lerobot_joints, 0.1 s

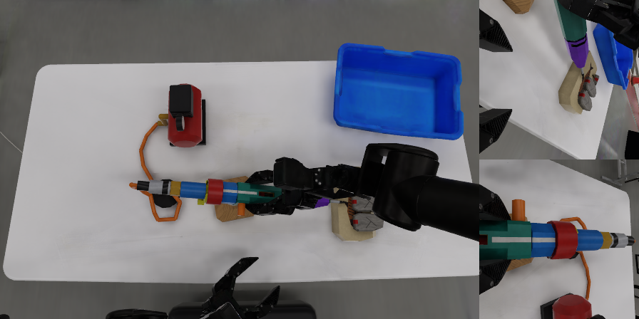R joints 83 -146 -38 -90 -70 -12 21, 427 -20 98, 2 72 -69, 100 -4 -1, 46. L joints 143 131 79 -122 42 6 34, 253 -53 62, 52 -69 -50, -79 -61 0, 71. Camera 302 -1 849, 27 1 -96, 0 -100 -1
{"right_j1.pos": 83.0, "right_j2.pos": -146.0, "right_j3.pos": -38.5, "right_j4.pos": -90.1, "right_j5.pos": -70.2, "right_j6.pos": -12.4, "right_j7.pos": 21.4, "right_grip.pos": 44, "left_j1.pos": 142.9, "left_j2.pos": 130.7, "left_j3.pos": 78.7, "left_j4.pos": -122.3, "left_j5.pos": 42.0, "left_j6.pos": 6.0, "left_j7.pos": 33.9, "left_grip.pos": 68}

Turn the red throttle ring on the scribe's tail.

{"right_j1.pos": 82.7, "right_j2.pos": -144.9, "right_j3.pos": -38.0, "right_j4.pos": -90.2, "right_j5.pos": -69.5, "right_j6.pos": -12.9, "right_j7.pos": 21.8, "right_grip.pos": 34, "left_j1.pos": 142.9, "left_j2.pos": 130.7, "left_j3.pos": 78.7, "left_j4.pos": -122.3, "left_j5.pos": 42.0, "left_j6.pos": 6.0, "left_j7.pos": 33.9, "left_grip.pos": 69}
